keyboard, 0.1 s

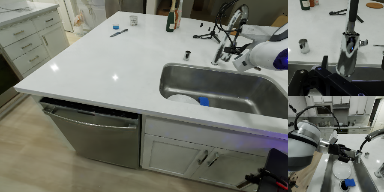R 486 306 689, 14 35 93, 99 -1 -15, 89. Camera 525, 3 69 73, 100 -4 0

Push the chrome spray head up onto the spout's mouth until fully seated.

> f2 w4
